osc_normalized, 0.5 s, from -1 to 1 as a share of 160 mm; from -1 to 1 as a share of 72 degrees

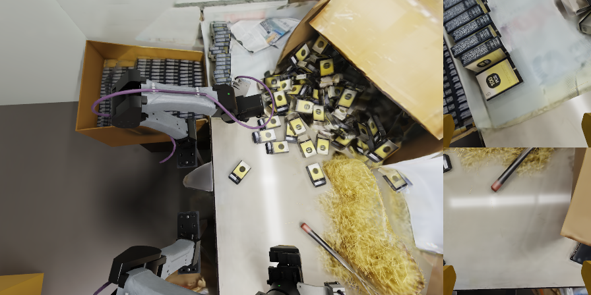R 278 -233 316, 46 0 -89, 0 -100 -1, 93. L 194 301 123, 13 59 -80, 91 -39 -13, 93. Camera 130 -54 837, 2 25 -97, 100 -6 0

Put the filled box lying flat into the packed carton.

[0.000, 0.000, 0.000, 0.000, 0.000, 0.000, -1.00, -0.070, 0.068, -0.199, 0.055, -0.055, 0.233, -1.00]
